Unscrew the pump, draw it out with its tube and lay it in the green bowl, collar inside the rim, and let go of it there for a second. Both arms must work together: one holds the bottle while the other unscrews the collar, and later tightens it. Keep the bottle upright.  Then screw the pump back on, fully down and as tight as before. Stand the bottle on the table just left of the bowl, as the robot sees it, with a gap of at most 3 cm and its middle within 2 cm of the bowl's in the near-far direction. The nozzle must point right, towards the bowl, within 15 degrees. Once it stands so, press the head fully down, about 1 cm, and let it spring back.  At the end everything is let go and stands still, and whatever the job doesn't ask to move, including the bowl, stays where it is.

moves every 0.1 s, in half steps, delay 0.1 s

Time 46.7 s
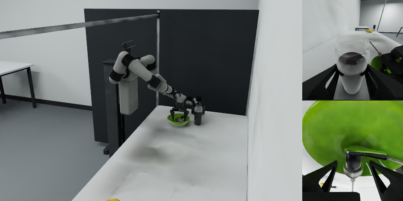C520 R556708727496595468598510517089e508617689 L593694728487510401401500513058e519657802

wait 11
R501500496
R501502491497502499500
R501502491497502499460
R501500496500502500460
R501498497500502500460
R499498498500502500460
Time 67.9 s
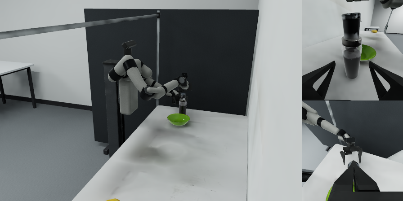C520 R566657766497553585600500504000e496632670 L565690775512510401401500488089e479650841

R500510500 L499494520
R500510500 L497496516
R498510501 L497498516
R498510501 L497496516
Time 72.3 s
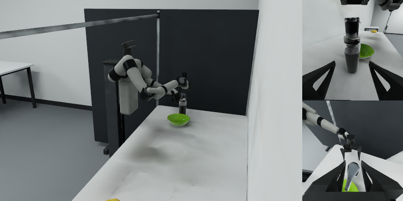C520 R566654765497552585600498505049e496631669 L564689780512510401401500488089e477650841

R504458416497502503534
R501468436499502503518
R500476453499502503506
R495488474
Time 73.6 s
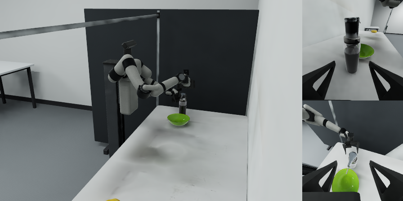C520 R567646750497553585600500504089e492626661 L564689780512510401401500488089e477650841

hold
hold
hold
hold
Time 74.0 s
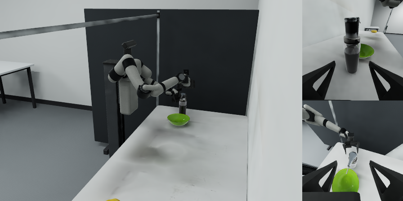C520 R567646750497553585600500504089e492625661 L564689780512510401401500488089e477650841

hold
hold
hold
hold
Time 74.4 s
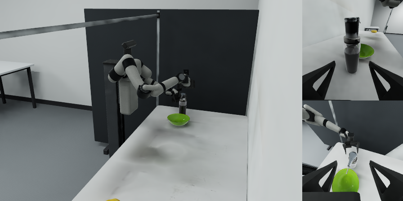C520 R567646750497553585600500504089e492625661 L564689780512510401401500488089e477650841

hold
hold
hold
hold
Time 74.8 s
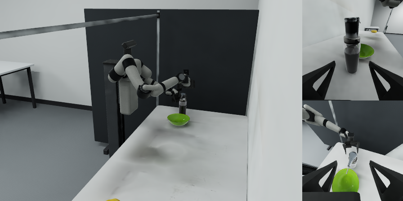C520 R567646750497553585600500504089e492625661 L564689780512510401401500488089e477650841

done
